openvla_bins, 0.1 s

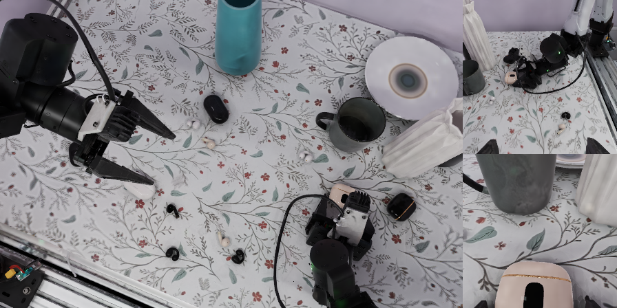R 217 102 745, 30 -70 65, 95 31 -10, 70. L -103 3 516, 86 44 26, -38 89 -25, 66. Camera 757, 0 -27 -96

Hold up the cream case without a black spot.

128 128 128 128 128 128 190 128 128 128 128 128 128 179
